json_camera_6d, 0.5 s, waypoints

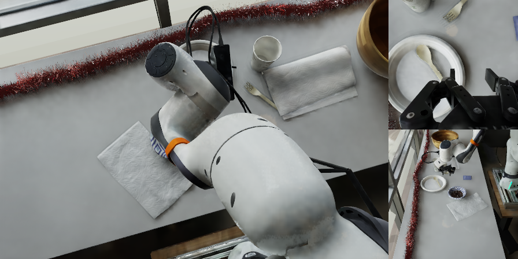R 48 -106 848, 33 7 94, 10 99 -10, 55. Camera 928, -1 -18 -98
{"arm": {"position": [0.048, -0.106, 0.848], "rotation": [0.940, -0.124, -0.318, 0.096, 0.990, -0.103], "gripper": 0.055}}

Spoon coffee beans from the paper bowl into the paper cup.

{"arm": {"position": [0.031, -0.149, 0.902], "rotation": [0.790, -0.544, -0.284, 0.530, 0.838, -0.133], "gripper": 0.049}}
